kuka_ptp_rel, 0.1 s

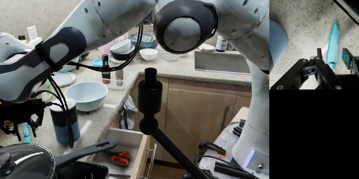R joints 48 52 -16 -72 11 125 57, 613 451 42, 6 -3 -100, 40 92 -1, 42. Camera -28 641 523, 57 -67 -48, -76 -65 0

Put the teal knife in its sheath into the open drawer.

PTP_REL {A1 0.01, A2 0.41, A3 -0.01, A4 -0.12, A5 0.14, A6 0.67, A7 0.05}
